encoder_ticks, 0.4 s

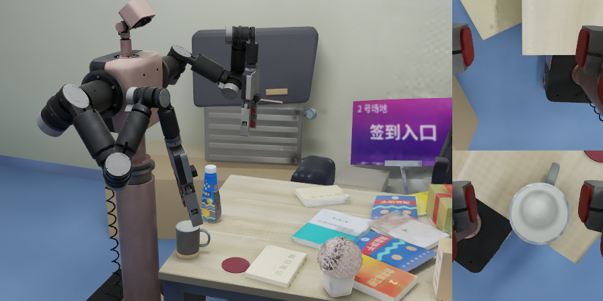R joints -47 75 -141 129 53 -119 -134, 356 -249 143, 12 20 -97, 58 -81 -9, 106. L joints -148 -73 115 -114 -73 148 -72, 334 424 222, -3 -1 -100, 1 -100 1, 106. Camera 993 -1679 931, -32 88 -34, 94 34 0
1513,2900,439,3521,2655,691,523,106,362,1221,3354,756,1213,3732,1231,106

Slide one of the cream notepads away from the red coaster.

1512,2919,465,3462,2629,753,675,106,361,1218,3355,753,1211,3732,1225,106
